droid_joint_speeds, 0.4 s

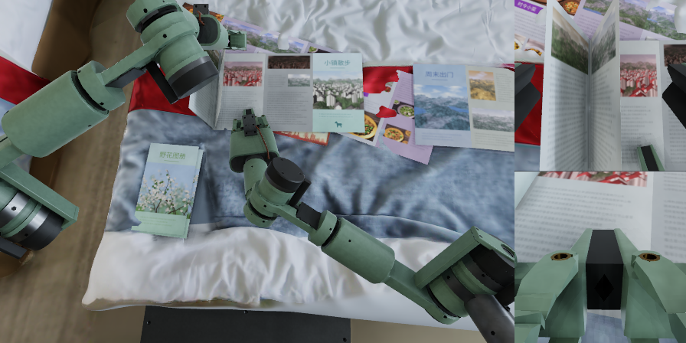R joints 149 -96 -137 -62 0 65 57, 648 13 21, 80 16 -58, 20 -98 0, 0. L joints 11 99 -40 -44 -30 83 -58, 737 83 170, 53 1 -85, 2 -100 0, 75. Camera 302 -70 734, 27 7 -96, 7 -100 -6

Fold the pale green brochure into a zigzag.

[0.01, 0.00, 0.02, -0.07, 0.00, 0.07, -0.02, 1.00, 0.00, 0.00, 0.00, 0.00, 0.00, 0.00, 0.00, 0.00]
